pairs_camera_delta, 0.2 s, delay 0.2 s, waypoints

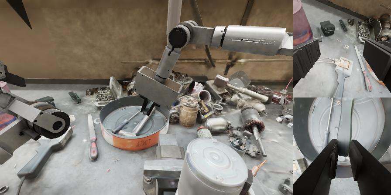R 1 48 545, -26 66 71, 87 48 -12, 18. L -421 -35 419, -2 16 99, 95 -31 7, 72. Base. Camera 441, 1 -87 -49

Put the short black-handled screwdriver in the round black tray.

R: position x=-44 y=+17 z=+37 rotation rx=+0.2 ry=+4.5 rz=+3.0 grip=-18 | L: position x=+0 y=+0 z=+0 | base forward=+0 left=+0 turn_left=+0.0
